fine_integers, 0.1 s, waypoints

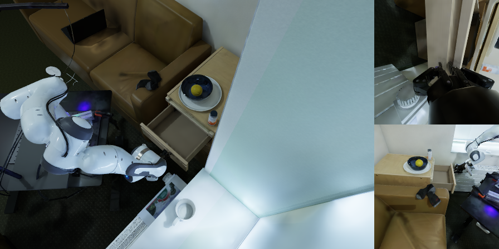R 520 -92 90, 54 52 -66, 48 45 75, 22. Camera 599 -587 1434, 2 46 -89, 100 -5 0
51963,-9232,9029,10279,23944,10895,2208

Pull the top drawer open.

49991,-10927,7485,10349,24473,10167,2112
